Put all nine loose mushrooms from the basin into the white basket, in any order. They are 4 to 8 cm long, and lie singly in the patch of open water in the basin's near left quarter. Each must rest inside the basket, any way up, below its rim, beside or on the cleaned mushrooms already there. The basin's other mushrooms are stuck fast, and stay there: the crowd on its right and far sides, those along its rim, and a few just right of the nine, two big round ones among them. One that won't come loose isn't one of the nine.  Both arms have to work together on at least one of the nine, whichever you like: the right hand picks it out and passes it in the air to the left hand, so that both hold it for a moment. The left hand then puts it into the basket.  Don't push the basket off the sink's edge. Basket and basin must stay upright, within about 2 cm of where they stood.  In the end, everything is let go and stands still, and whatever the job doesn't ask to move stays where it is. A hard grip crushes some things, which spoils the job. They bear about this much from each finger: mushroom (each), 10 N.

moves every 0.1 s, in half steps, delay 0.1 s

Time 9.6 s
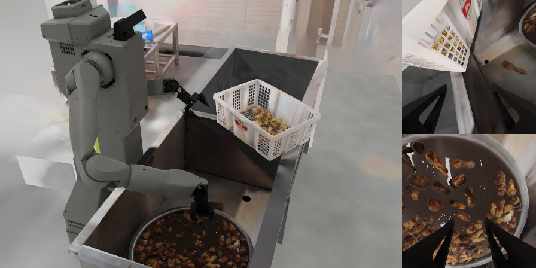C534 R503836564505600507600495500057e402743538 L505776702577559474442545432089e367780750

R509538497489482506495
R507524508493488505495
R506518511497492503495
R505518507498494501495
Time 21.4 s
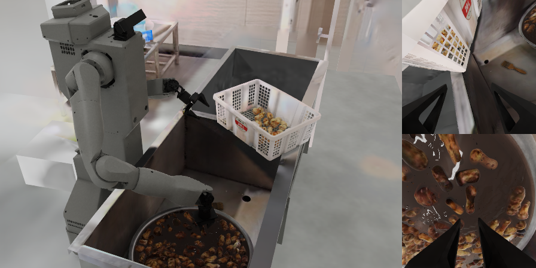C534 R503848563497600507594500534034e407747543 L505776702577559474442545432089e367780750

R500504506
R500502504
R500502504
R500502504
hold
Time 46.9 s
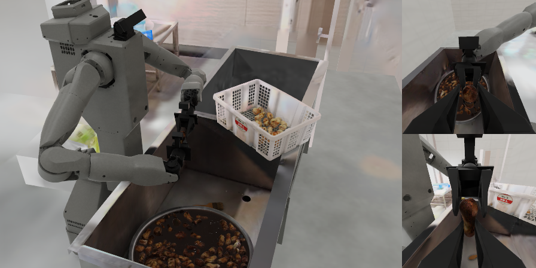C534 R480750604516499599599499484018e369725525 L480742598484533407401501517033e490756753

L500502500500500500495
L498502501500500500495
L500502500500500500495
L500502500500500500495
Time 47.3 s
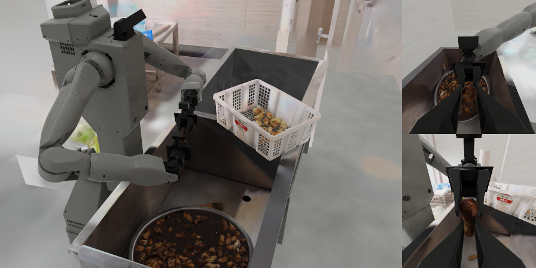C534 R480750604516499599599499484018e369725525 L479742598484533407401501517026e490756753

L500500500500500500495
L500500500500500500495
L500500500500500500495
L500500500500500500495
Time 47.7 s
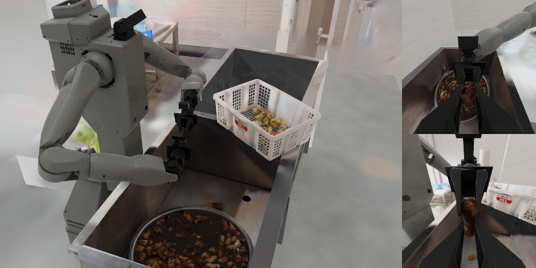C534 R481750604516499599599499484018e369725525 L479742598484533407401501517022e490756753

L500502500500500500495
R500500500500500500531 L500500500500500500508
R500500500500500500531
R500500500500498500519
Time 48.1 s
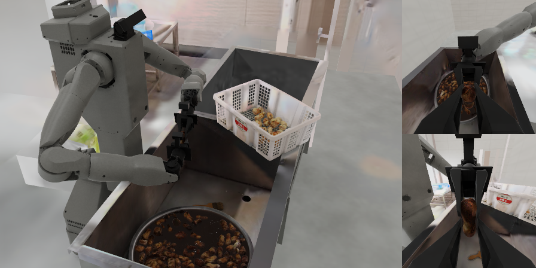C534 R481750604516499599599499484046e369725525 L479742598484533407401501517022e490756753

hold
hold
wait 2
R498510490 L502494510
R496518482 L506486521
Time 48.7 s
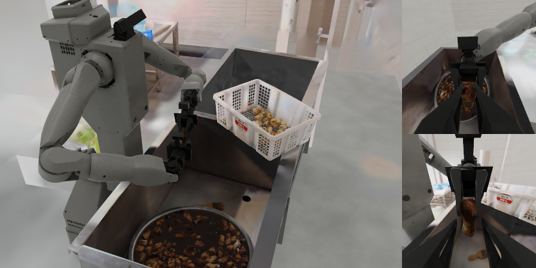C534 R481751603516499599599499484048e369725525 L480742598484533407401501517022e490755754

R494536472495508504500 L516480537502498499500
R489550470492512507500 L528470547503498497500
R487552471486520514500 L536472553506498493500e519452551
R488548473481528518500 L543474552509496490500e521442552
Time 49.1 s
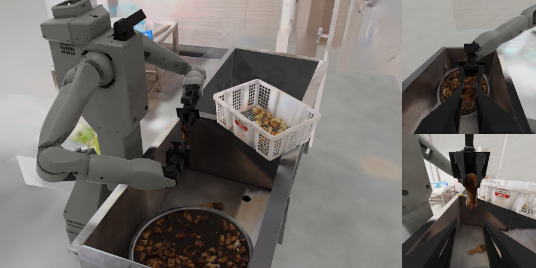C534 R481758598524505597597502476048e365722525 L483738607485535407401502516022e491750761

R484540480479528518500 L553472551510494488500
R483536483479528518500 L554472548510492488500
R486538484481528518500 L551476547512492487500
R482538485481526518500 L551480545512494487500e520434542
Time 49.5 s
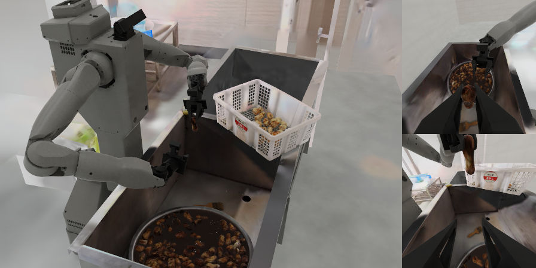C534 R480766594543522587589508454048e358715524 L494734616494543410401509511022e494740769

R484540487481528518500 L554478544512494485500e520428542
R485538488481528518500 L563474545512492485500
R483538489481526518500 L565476544512492485500
R483540489482526520500 L560480542512492485500
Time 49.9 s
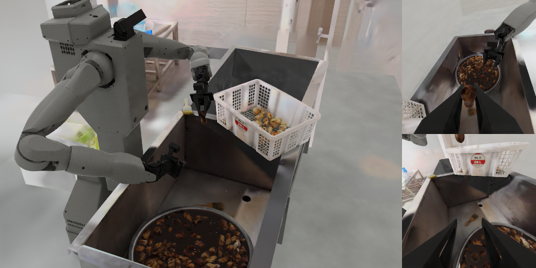C534 R478773591556540572576510435048e352709523 L504730625501551414402517509022e497729777

R486540490482528520500 L563482543512492487500e507438531
R486538492481528518500 L562484541512494487500e507436531
R485538495481526518500 L569480543512492485500
R485538493481526518500 L573476541511490483500
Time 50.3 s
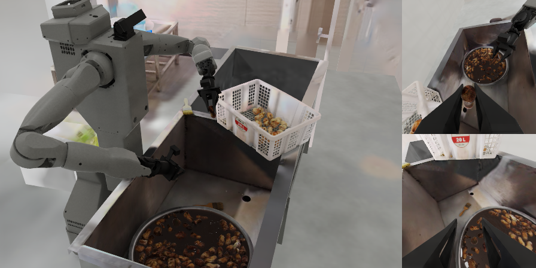C534 R477781588564557552559508419048e350707523 L515729633509558419403525506022e497720782

R485538495483528517500 L568480539512492485500
R487538499483528519500 L563484539512492487500e503450520
R487540499483526519500 L564488540512492487500e501448521
R489540504485524518500 L568480541512492485500
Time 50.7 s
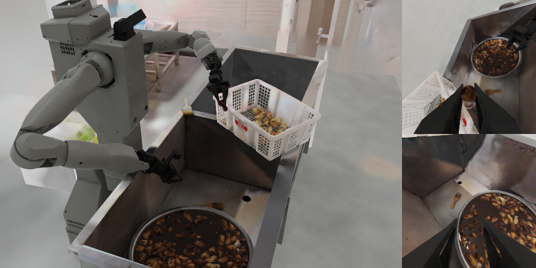C534 R476789584565571528539501408048e351710524 L527728640518564425405532504022e497712786

R486552503491522521500 L574474539511492483500
R485564501494520524500 L569480536512492485500
R487572499496518525500 L564488536512492487500
R488574496501516525500 L562492537511492490500
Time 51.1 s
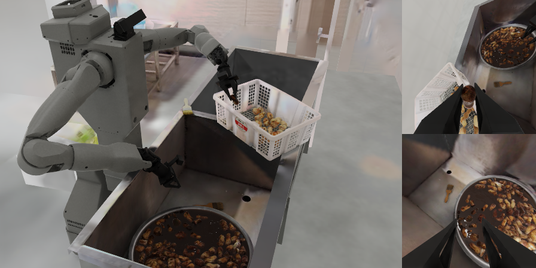C534 R473800583557581513524499403048e355717525 L541725647529567431409542503022e497705788

R488574496501514525500 L565488538510492488500e501462508
R488574496500514523500 L567488537512492487500e501460508
R489576500500514523500 L571484538512492485500
R489576500501514525500 L573478535509492484500
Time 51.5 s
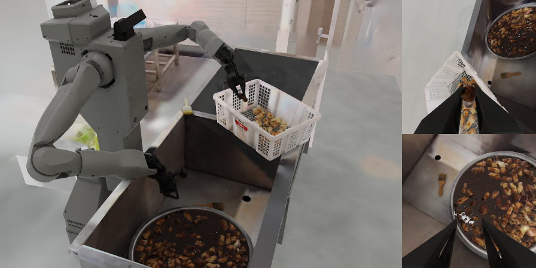C534 R472814580543590507513501401048e360727527 L553726655538571440413549502022e497701789

R492576503501514525500 L567490533510494488500
R492574503500514523500 L563502532514496491500
R494574507502514523500 L562510530516496496500
R492576507500514523500e545540518 L563508528516498498500
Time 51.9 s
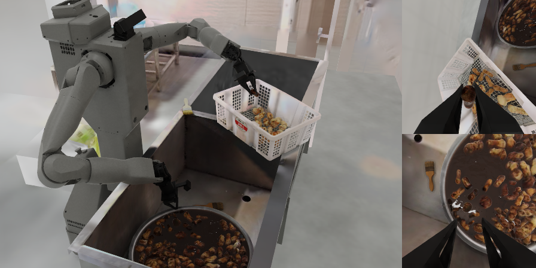C534 R470829579528596503501502400048e366737531 L566727663544574449416554504022e498697789

R495576508500514523500e551536517 L561512520515500499500
R505568509500514523500 L557518517515500501500
R520558503498512518500 L552532515518500502500e520480473
R512562510501510515500 L548542510517502500500e521486471
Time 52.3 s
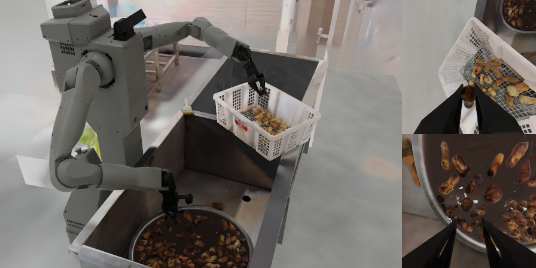C534 R469844579511599499491500400048e374744535 L578733668544580459415552510022e501695785

R502538512501504508500e536508506 L540542504515502501500
R497516510e527486492 L537542501515502501500
R504496499 L530554502518502502500
R520484486 L527560499518500502500
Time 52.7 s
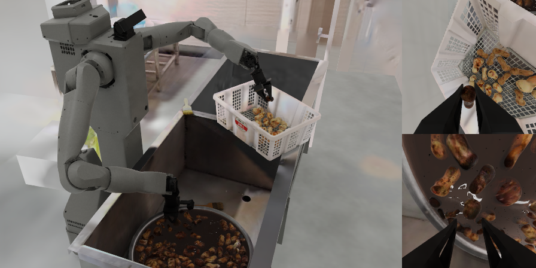C534 R468851582506600500489500401048e380747537 L586744671543585469415549517022e505695779

R509490490 L521560494518500502500e520528461
Re513480489 L519562493518502502500e517536460
R494502500e519478487 L507548491510502503500
R505496496 L500550494508500505500
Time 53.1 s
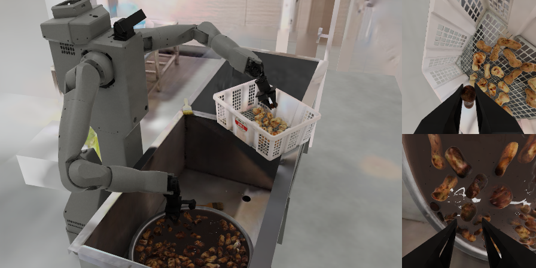C534 R467851582505600499490500401048e382745535 L591754670543588478415547522022e508698773

R519488493 L503544497508500504500
L510538498509500501500
R491508503e516480490 L504524494506500500500e505526483
R487508505e517480489 L501518491e501530487
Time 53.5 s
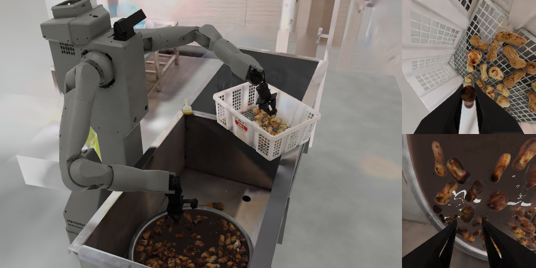C534 R469850581507600499489500401048e383743534 L591762671541590483414544525022e509701770

R505496496 L500526494501500502500
R518488491 L498534501
L499524496
R489508504 L502516495503502501500
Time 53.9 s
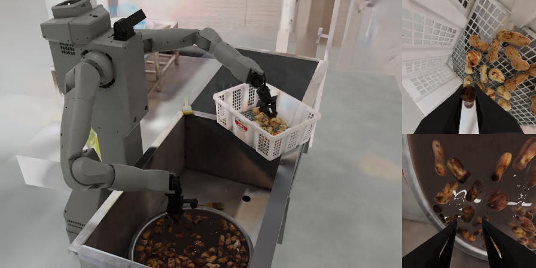C534 R472848580509600499488500401048e385741533 L591766671540590484413543525022e509705768

R487510505e512484493 L502516495
Re514484493 L504512492e501520491
R512492498 L502510493e499522492
R514490497 L497514497
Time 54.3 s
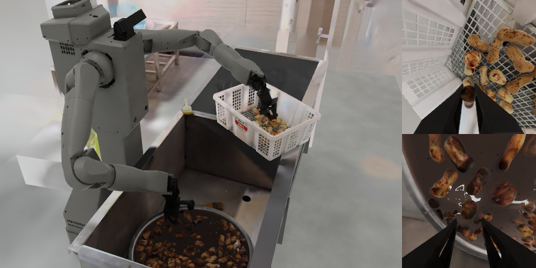C534 R470849581507600499489500401048e386740533 L593767670541590484414544525022e509706767

R496502500 L496512500
R488508502 L497504497
R490506502 L499500496
hold
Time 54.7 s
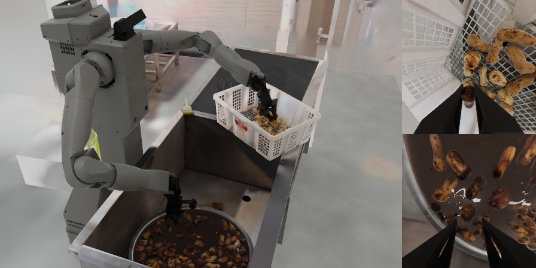C534 R469849581507600499489500401048e387740533 L592769670540590485413543526022e509708767

hold
hold
hold
hold
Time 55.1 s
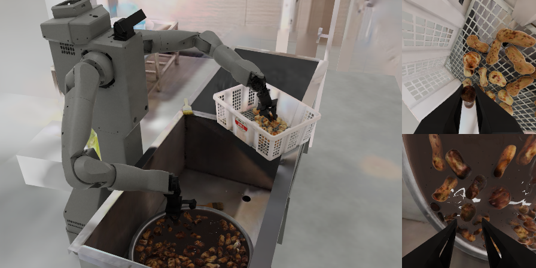C534 R470849581507600499489500401048e387740533 L592769670540590485413543526022e509708767

hold
R499508503501500504500 L503508501
R500516506503500508500 L504516500
R500530506502500512500 L509528501
R502534510501500515500 L511532500
R502530512500500513500 L511528500
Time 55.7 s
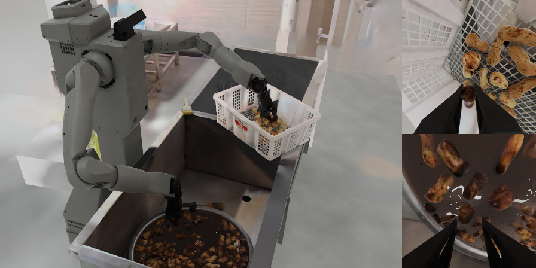C534 R469854581500600501488501401048e389741534 L594773670540590485413543526022e509709766

R502524510501498508500 L509524501
R502520506 L509518501
R499518503 L506516500
R500516504501500504500e514502503 L504516500
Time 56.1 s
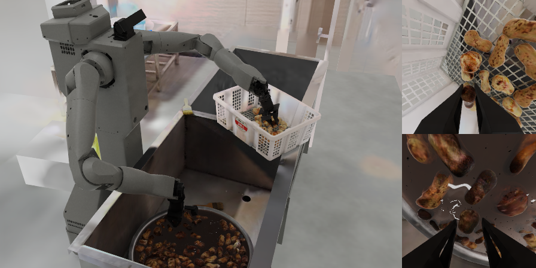C534 R469857581496600500488500401048e393744536 L595777671540590485413543526022e509711765

R500516504e517502505 L504516500
R502516506 L506516500
R508510504 L506512500
R505506502 L502506499
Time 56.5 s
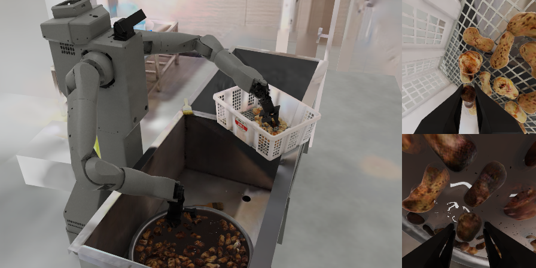C534 R468861581494600501488500401048e394744537 L597779671540590485413543526022e509712764

R503502503
R503500503
R503500503
R503500503
R503500503
R503500503
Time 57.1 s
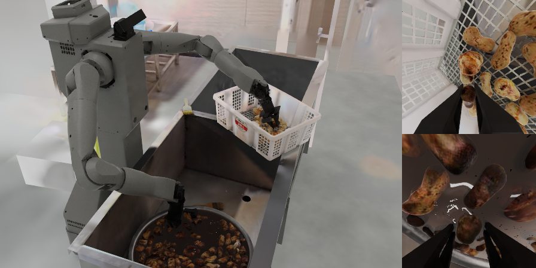C534 R468861581494600501488500401048e394745537 L597779671540590485413543526022e509713764

hold
hold
hold
hold
R500500500501500502495 L500500500502500499518
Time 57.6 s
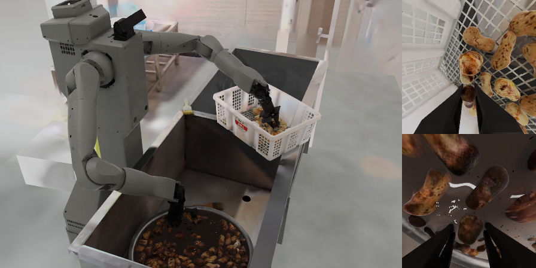C534 R468861582494600501489500401048e395745537 L597780671540590485413543526022e509713764

R500500500501500502495 L499500498502500499518
R500500500500500500492 L499498498500500500511
R501500502500500500492
R500500500500500500492
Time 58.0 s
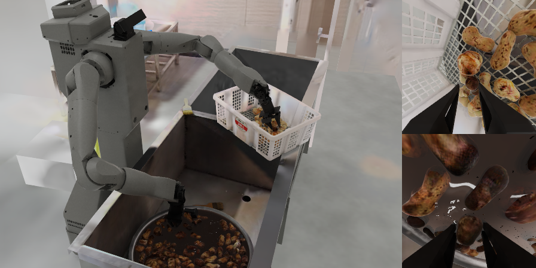C534 R468861582494600501489500401037e395745537 L596780671540590485413543526039e509713764

R500500500500500500493
hold
hold
hold
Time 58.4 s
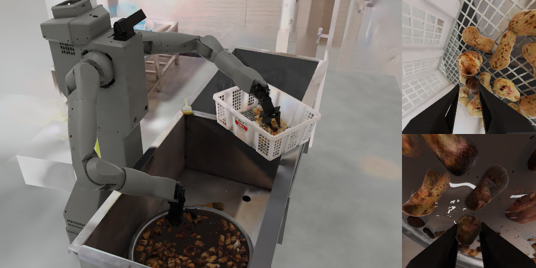C534 R468861582494600501489500401032e395745537 L596780671540590485413543526039e509712764

R503486501 L496490501
R503472503 L491478505
R509448507 L483456513
R515430505501498497500 L480440522498498501500
R524410513502496493500 L478420538488490502500
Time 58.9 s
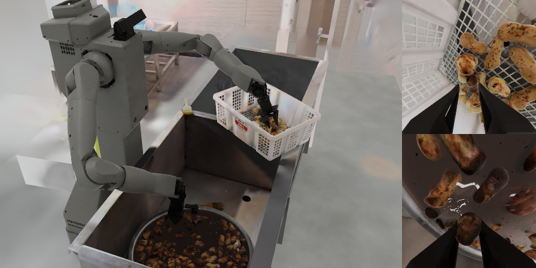C534 R470853585494600502490501401032e394742535 L592774671539591485413542527039e508710768

R529398521503496490500 L473406544480482503500
R537392536506494487500 L468406559474478505500
R542392538507492485500e513452476 L467412567472478506500
R544396544509492484500e518452479 L463420573470478507500
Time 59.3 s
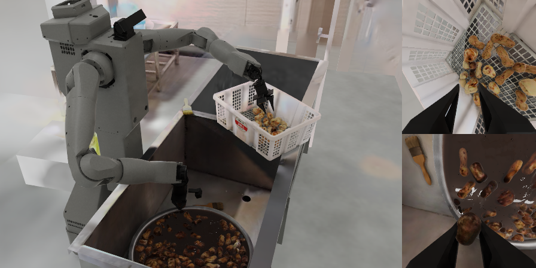C534 R476833592502600506494506400032e395735532 L586753678539588472409542507039e501706781

R551390545508492482500 L461430578471476508500
R552392549508492480500 L458436584474476510500
R551400552508492480500 L458440584474478510500
R547406553506492483500e534466494 L459440585473478508500
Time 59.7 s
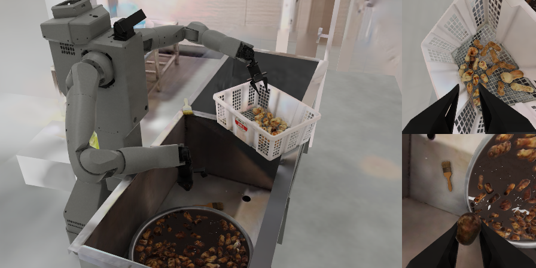C534 R486812602514598512501512401032e399728529 L577738691538583459408535485039e489703798

R549406557506494483500e543462495 L458440590471476508500
R551412552505494483500 L468462576481482507500
R547424547505494485500 L477478560489488504500
R536440540504494488500 L481484541490490502500
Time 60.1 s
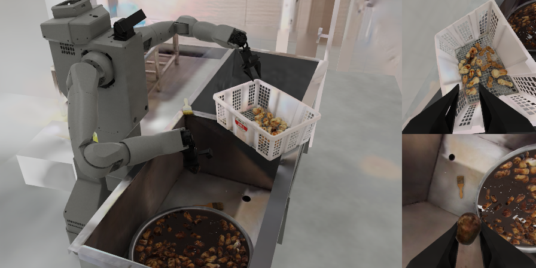C534 R496795611524596517506516401032e405723529 L572726705541577452410528467039e477699810

R519466527502496493500 L483490523491494503500
R520464531504496492500e528474500 L481484535489492504500
R528452536503496490500e535470502 L479470548484488504500
R528454524501496491500 L484478544490490502500
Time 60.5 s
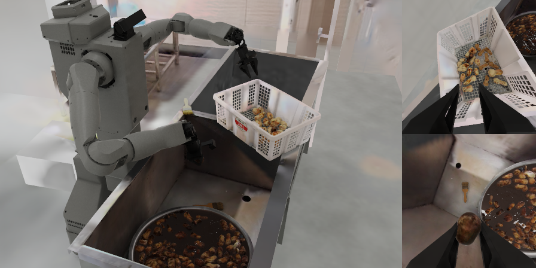C534 R498790617527594518509516402032e409721529 L567723710540574446410520461039e470696815

R517474513502498493500 L486480548492490501500
L476476545484490504500
R491508499 L466472557481488505500
R495504498e503490497 L474472574484482504500
